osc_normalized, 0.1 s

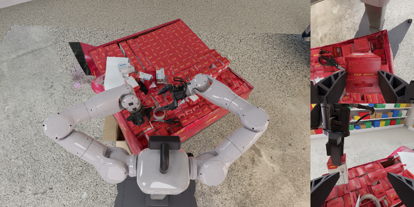R 380 9 245, -16 86 -48, 98 19 1, 89. L 272 101 181, -9 -28 -96, -39 89 -22, 54. Camera -170 42 1169, 50 0 -87, 3 -100 2

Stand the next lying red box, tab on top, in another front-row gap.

[0.002, -0.019, 0.020, 0.000, 0.000, 0.000, -0.98, -0.094, 0.004, -0.024, 0.062, 0.040, 0.049, -0.13]
